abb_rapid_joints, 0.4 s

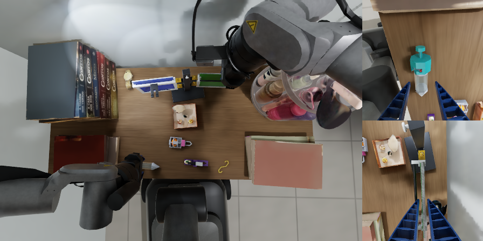R joints -95 -46 97 -60 66 -64 36, 492 -154 178, 2 15 -99, 100 -10 0, 15. L joints -66 57 -99 -128 49 62 -90, 202 144 46, 1 -4 -100, 99 -13 1, 44. Camera 319 -39 700, 7 4 -100, -5 -100 -5
T_ROB_R: MoveAbsJ [-94.6,-46.0,97.1,-60.0,65.9,-63.9,35.8], vmax, fine, tool0;
T_ROB_R: g_MoveTo 14.6;
T_ROB_L: MoveAbsJ [-66.1,56.9,-98.8,-128.2,48.7,61.6,-90.4], vmax, fine, tool0;
T_ROB_L: g_MoveTo 44.4;

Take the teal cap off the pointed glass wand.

T_ROB_R: g_MoveTo 14.5;
T_ROB_L: MoveAbsJ [-61.2,54.4,-97.9,-123.5,45.8,60.8,-88.6], vmax, fine, tool0;
T_ROB_L: g_MoveTo 39.9;
